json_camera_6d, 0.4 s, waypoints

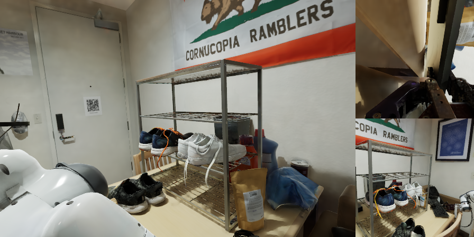R 255 430 463, 33 -4 94, -2 -100 -3, 18. Camera 514, -6 -99 -12
{"arm": {"position": [0.255, 0.430, 0.463], "rotation": [-0.943, 0.004, 0.331, -0.016, -0.999, -0.034], "gripper": 0.018}}

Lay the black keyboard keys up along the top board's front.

{"arm": {"position": [0.210, 0.285, 0.432], "rotation": [-0.912, 0.013, 0.410, -0.011, -1.000, 0.006], "gripper": 0.000}}
